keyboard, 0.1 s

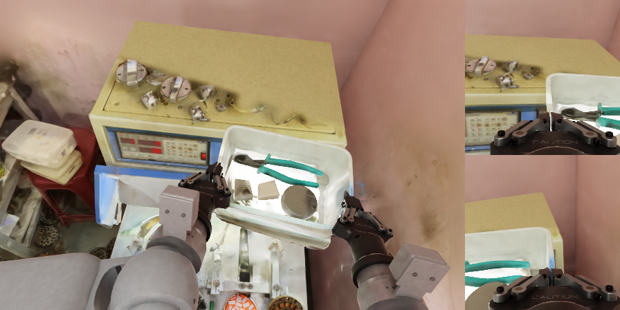R 260 483 226, 16 45 88, 97 8 -22, 3. L 6 484 285, 23 46 86, 97 -8 -22, 3. Camera 979, 6 84 54, 100 -7 0

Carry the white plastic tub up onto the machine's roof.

R> d1 r9 w7 x3 L> d2 r9 w8 x3
